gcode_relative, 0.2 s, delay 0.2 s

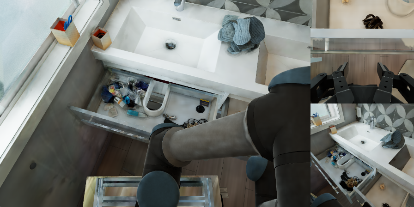R 254 -402 -69, 29 0 -96, 2 -100 0, 56. Camera -12 -7 814, 41 15 -90, 31 -95 -2

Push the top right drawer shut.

G91 G1 X8.1 Y0.3 Z-1.4 A0.0 B0.0 C0.0 S56.1
